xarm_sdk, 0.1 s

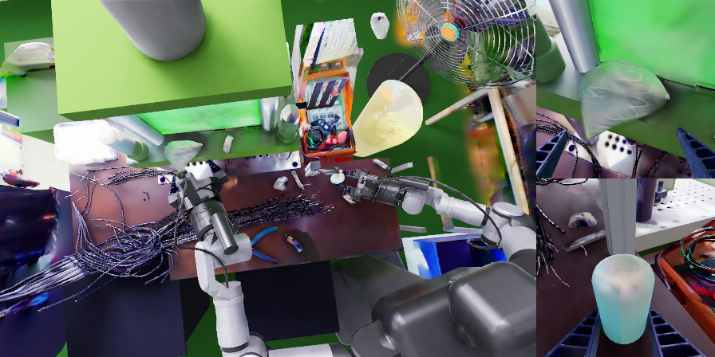R 426 10 24, 60 72 -35, 77 -64 0, 41. L 605 458 378, 88 7 -48, 7 -100 0, 103. Camera 407 302 1316, 10 -4 -99, -39 -92 0
right.set_servo_cartesian([425.7, 10.2, 23.7, 179.6, -69.3, 50.7])
right.set_gripper_position(335)
left.set_servo_cartesian([605.0, 457.6, 377.7, -180.0, -61.6, 4.2])
left.set_gripper_position(846)

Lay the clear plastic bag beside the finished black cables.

right.set_servo_cartesian([425.8, 9.8, 23.6, 179.6, -69.3, 50.7])
right.set_gripper_position(0)
left.set_servo_cartesian([619.6, 458.7, 369.3, -180.0, -61.6, 4.3])
left.set_gripper_position(849)
